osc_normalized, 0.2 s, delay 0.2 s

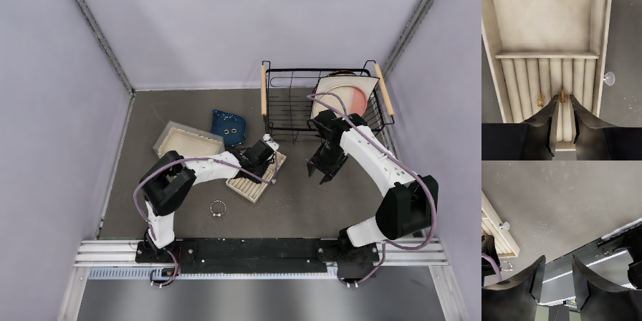R 212 -210 147, 0 -3 -100, -67 -74 2, 38. L 273 -16 33, 41 -31 -86, -59 -81 1, 17. Camera -160 18 946, 48 3 -88, 0 -100 -3

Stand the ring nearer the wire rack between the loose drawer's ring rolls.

[0.002, 0.003, 0.001, 0.000, 0.000, 0.000, 0.15, -0.003, 0.005, 0.090, 0.003, 0.003, 0.000, 0.62]
